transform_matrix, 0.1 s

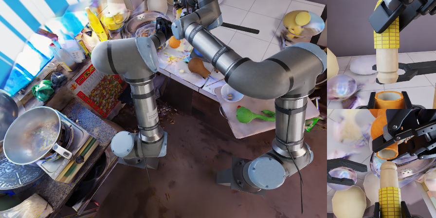R 766 170 363, 54 48 -69, -45 86 24, 28. L 746 183 272, 89 -40 -21, -41 -91 -3, 34. Camera -108 3 973, 38 19 -91, 21 -97 -11
right matrix: -0.707 -0.455 0.542 0.766 -0.181 0.857 0.483 0.170 -0.684 0.244 -0.688 0.363; gripper: 0.028
left matrix: 0.177 -0.414 0.893 0.746 -0.110 -0.910 -0.400 0.183 0.978 -0.028 -0.207 0.272; gripper: 0.034

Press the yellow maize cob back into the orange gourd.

right matrix: -0.721 -0.454 0.523 0.763 -0.178 0.852 0.493 0.170 -0.669 0.262 -0.695 0.352; gripper: 0.000
left gripper: 0.000
